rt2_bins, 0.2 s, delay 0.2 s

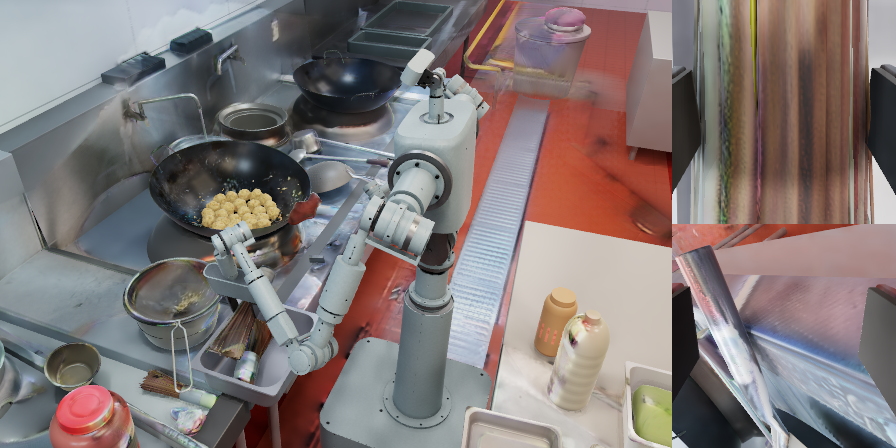R 272 -502 92, 16 -82 -54, 46 55 -70, 62. L 423 380 223, 1 -30 -96, -100 -3 0, 62. Camera -288 1453 1381, 31 -77 -56, -93 -37 0

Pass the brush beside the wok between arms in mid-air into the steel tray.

0 119 99 121 89 142 151 79 128 126 129 128 128 128 195
